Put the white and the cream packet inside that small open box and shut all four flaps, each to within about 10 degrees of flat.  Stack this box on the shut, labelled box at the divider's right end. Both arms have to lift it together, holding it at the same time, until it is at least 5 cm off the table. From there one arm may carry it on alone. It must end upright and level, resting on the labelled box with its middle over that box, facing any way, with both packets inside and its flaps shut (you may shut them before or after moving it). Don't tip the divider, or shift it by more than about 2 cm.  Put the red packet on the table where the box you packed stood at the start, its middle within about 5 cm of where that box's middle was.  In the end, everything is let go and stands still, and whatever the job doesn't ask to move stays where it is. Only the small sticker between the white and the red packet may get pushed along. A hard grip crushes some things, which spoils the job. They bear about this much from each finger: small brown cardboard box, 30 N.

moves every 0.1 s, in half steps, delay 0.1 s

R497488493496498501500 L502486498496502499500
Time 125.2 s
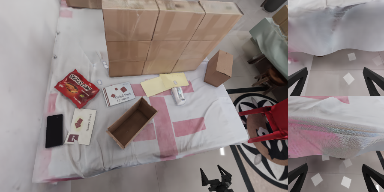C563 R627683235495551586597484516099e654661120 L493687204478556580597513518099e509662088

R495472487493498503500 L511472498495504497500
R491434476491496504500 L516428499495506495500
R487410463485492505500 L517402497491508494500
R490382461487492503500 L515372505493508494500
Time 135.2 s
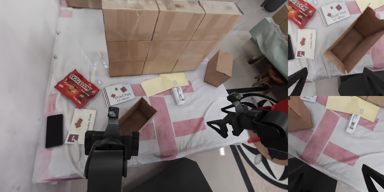C563 R594610286472588537580500561099e678578277 L496610265499589547600500502099e455590182

B519491507
B519491506
B518490507
B518490507
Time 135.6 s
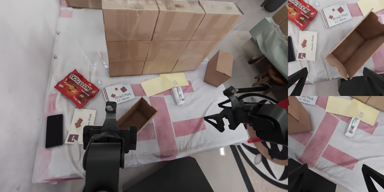C563 R592610291471588536579500562099e676578283 L494610269499589547600500503099e454590185

B518490507
B518490507
B518490507
B518490507
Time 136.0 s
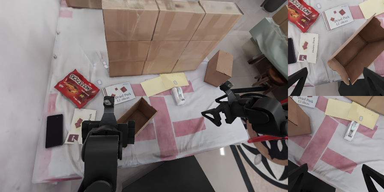C563 R590610296470588536578500563099e674578289 L493610272498589546600500505099e454590188

B518490507
B518490506
B518490506
B518490507
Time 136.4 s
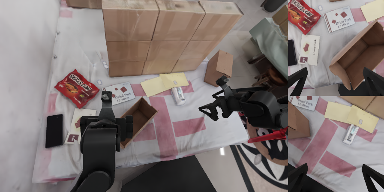C563 R588610301470588536577500564099e672578295 L491610276497589546600500506099e453590191

B518490507
B518491507
B518491507
B518491507
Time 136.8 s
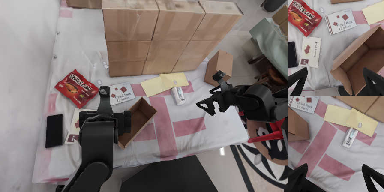C563 R586610306469588535576500565099e670578302 L489610280497589546600500508099e453590195

B518490507
B518490507
B518490507
B519490507
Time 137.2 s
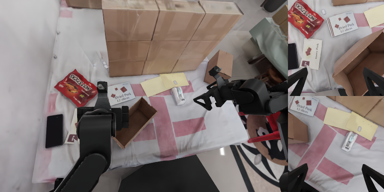C563 R584610310469588535575500566099e668578308 L487610283496589546600500509099e452590197

B519490507
B519490507
B518490507
B518490507
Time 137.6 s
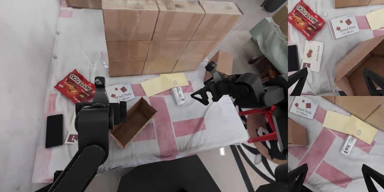C563 R581610315468588534574500567099e666578314 L485610286495589546599500511099e451590200

B518490506
B518490506
B518490507
B518490507
